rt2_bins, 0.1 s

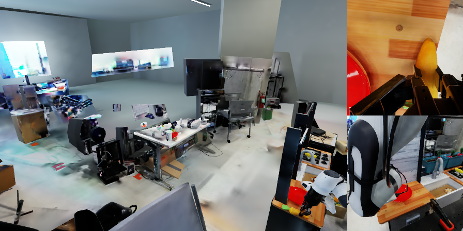R 575 347 19, 23 4 -97, -17 99 1, 21. Camera 553 1550 992, 65 -69 -33, -73 -69 0

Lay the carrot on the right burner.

0 122 127 139 128 128 128 255
